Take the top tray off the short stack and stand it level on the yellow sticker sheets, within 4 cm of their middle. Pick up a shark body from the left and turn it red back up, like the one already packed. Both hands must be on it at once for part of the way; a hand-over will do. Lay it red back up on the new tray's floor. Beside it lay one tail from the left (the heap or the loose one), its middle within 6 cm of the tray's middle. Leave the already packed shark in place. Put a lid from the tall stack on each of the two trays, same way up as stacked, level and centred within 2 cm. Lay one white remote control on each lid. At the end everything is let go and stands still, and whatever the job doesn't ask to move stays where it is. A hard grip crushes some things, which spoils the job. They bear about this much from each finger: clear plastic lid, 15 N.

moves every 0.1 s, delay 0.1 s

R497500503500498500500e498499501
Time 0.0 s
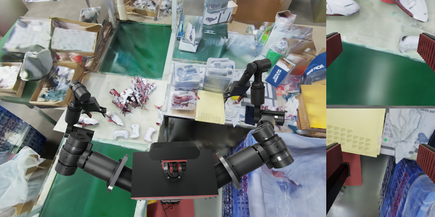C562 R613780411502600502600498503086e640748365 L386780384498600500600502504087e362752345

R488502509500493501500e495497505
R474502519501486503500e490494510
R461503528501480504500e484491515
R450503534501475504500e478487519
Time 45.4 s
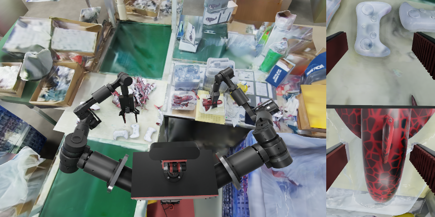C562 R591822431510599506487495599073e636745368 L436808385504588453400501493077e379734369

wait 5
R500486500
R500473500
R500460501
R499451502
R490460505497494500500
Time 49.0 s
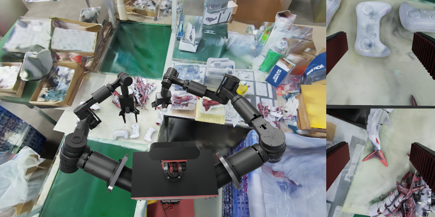C562 R490799410488599510403491476073e578711381 L436808385504588453400501493077e379734369

hold
R500506501500500500478
R500512502500500500478
R500514502500501500485
R500515502
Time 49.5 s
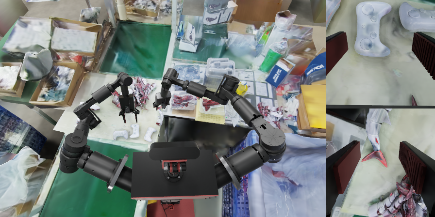C562 R489802411488599511403491476048e578712380 L436808385504588453400501493077e379734369

R500515502
R500509501
R500509501500501500500
R500512501
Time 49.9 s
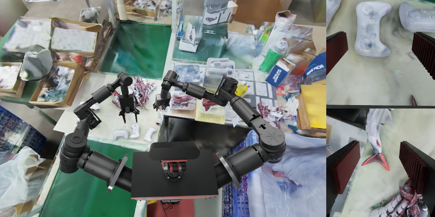C562 R489806411488599511403490477050e577715379 L436808385504588453400501493077e379734369

R500515501499501500500
R500515502
R500515502500501500500
R500513502
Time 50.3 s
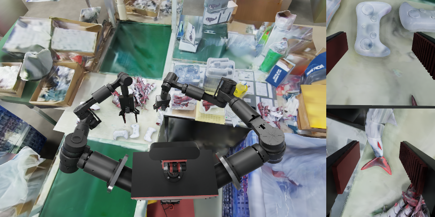C562 R489812412488599511403490478050e577716378 L436808385504588453400501493077e379734369

R500512502500501500500
R500508501
R500507500
R499508501
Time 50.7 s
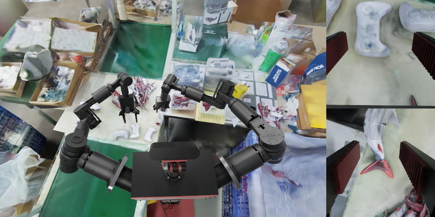C562 R489816413488599511403490480050e576718377 L436808385504588453400501493077e379734369

R499509501
R500508501
R500507500
R500507500
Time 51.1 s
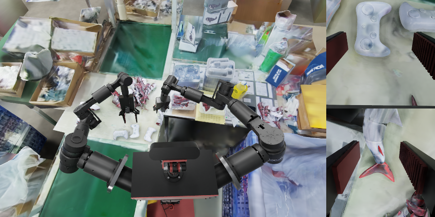C562 R489819413488599511403490480050e575719376 L436808385504588453400501493077e379734369

R499506501
R500506501
R500505500
R500504500
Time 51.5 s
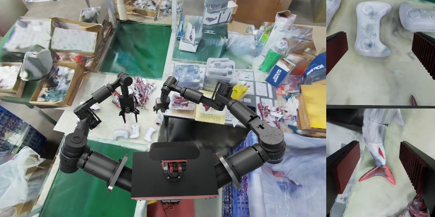C562 R489822413488599511403490480050e574720376 L436808385504588453400501493077e379734369

R499504500
R499504500
R500503500
R500503501
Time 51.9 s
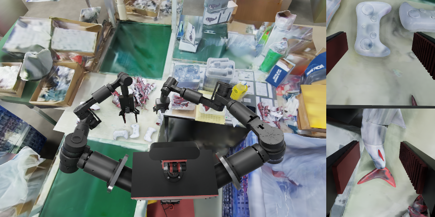C562 R488823413488599511403490480050e573720375 L436808385504588453400501493077e379734369

R500502501
R500502500
R500503500
R500503500
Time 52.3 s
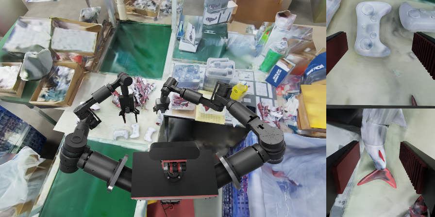C562 R488824414488599511403490480050e573721375 L436808385504588453400501493077e379734369

R499502500
R500502501
R500503500
R500503500
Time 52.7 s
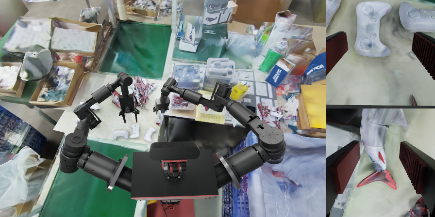C562 R488825414488599511403490480050e573721374 L436808385504588453400501493077e379734369

R500503500
hold
hold
hold
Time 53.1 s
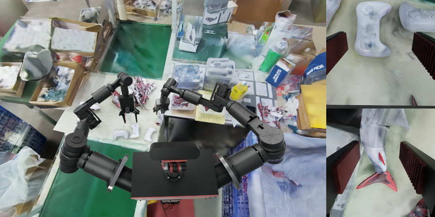C562 R488826414488599511403490480050e572721374 L436808385504588453400501493077e379734369

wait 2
R499500501500501500495
R500500500500501500495
R500500500500500500495
R500500500500500500490
R500500500500500500495
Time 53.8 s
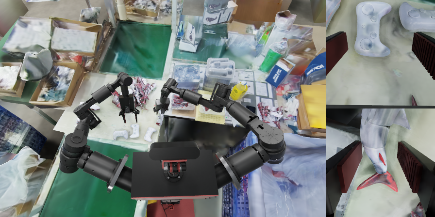C562 R488826414488599511402490480042e572721374 L436808385504588453400501493077e379734369

R500500500500500500490
R500500500500500500490
R500500500500500500495
R500500500500500500490
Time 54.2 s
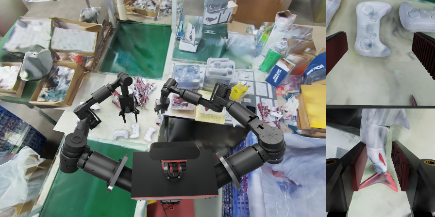C562 R488826414488599511402490480027e572721374 L436808385504588453400501493077e379734369

R500500500500500500490
R500500500500500500495
R500500500500500500490
R500500500500500500495
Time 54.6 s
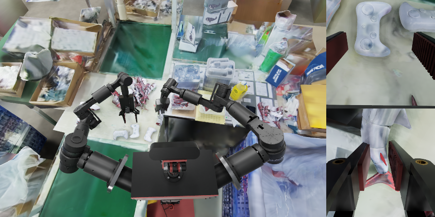C562 R488826414488599511402490480022e572721374 L436808385504588453400501493077e379734369

R500500500500500500495
R500500500500500500495
R500500500500500500505
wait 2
R500485500
R501470500
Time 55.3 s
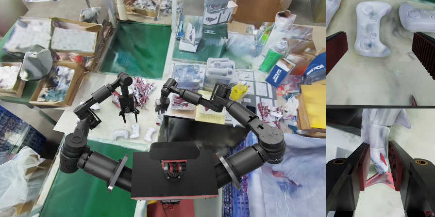C562 R489825414489599510402491480022e574720375 L436808385504588453400501493077e379734369

R508460500501503501500
R517457498501507502500
R528463496502511503500
R534470493503515504500
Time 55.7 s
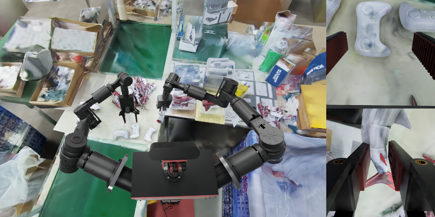C562 R494807413486598513401487492022e585717381 L436808385504588453400501493077e379734369

R536473490503515504500
R539474491503515503500
R538474492503516503500
R538473491504516504500
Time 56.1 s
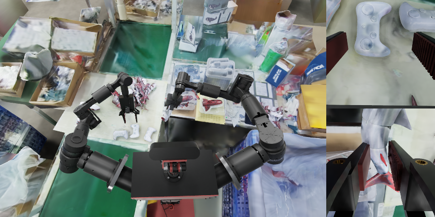C562 R510797409485597521403482517022e602714386 L436808385504588453400501493077e379734369

R537472491504515504500
R537472491503515503500
R537472491503516503500
R536473491503516504500
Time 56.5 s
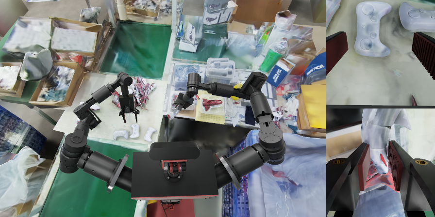C562 R525785405486595528412475540022e616710388 L436808385504588453400501493077e379734369

R532476492503514503500
R528479494503512502500
R515488497501506501500e512487500
R505496499e506491500
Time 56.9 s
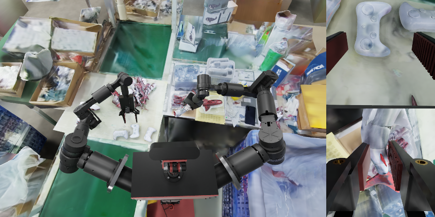C562 R536778402487594533421470553022e624706388 L436808385504588453400501493077e379734369

hold
hold
hold
R511508503499504499500e508497499
R541526511494515497500e525487496
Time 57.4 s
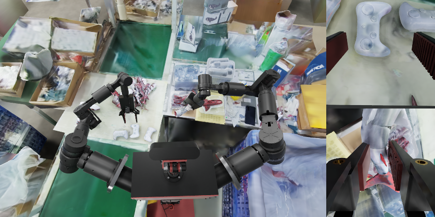C562 R537779403488594533422471555022e628703387 L436808385504588453400501493077e379734369

R578543519490528496500e545476490
R608551523489540495500e557468483
R618545521490544495500e555466478
R611534516493540496500e547469477
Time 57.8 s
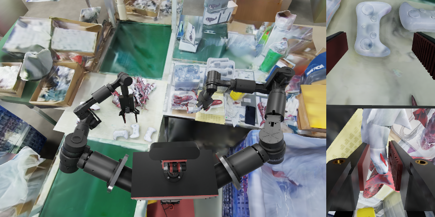C562 R575798411507598519459486590022e644694383 L436808385504588453400501493077e379734369

R574519509497526497500e530479483
R533507503499511498500e512491492
R507501501
hold
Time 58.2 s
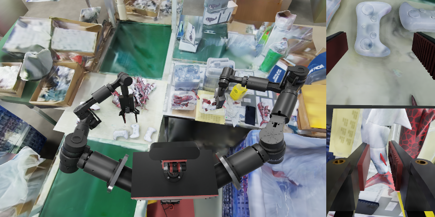C562 R595803415514598513481489598022e653688378 L436808385504588453400501493077e379734369

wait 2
R499505500
R499511500
R499514500
R500513500
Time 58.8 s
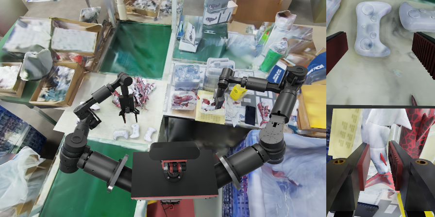C562 R593805415513598514481489598022e653689379 L436808385504588453400501493077e379734369

R499511500
R500510499
R500509500
R500508500
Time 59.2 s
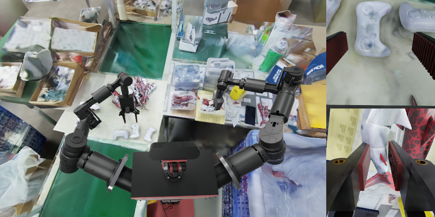C562 R593810415513598514481489598022e652691379 L436808385504588453400501493077e379734369

R500508500
R500507500500500501500
R500506500
R501506499
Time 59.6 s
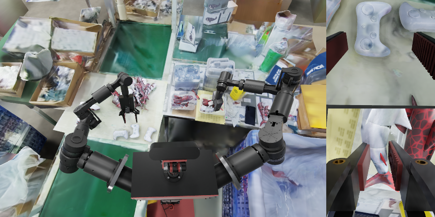C562 R593812415512598514481489598022e652693379 L436808385504588453400501493077e379734369

R500504500
R500504500
R500504500
R501504500
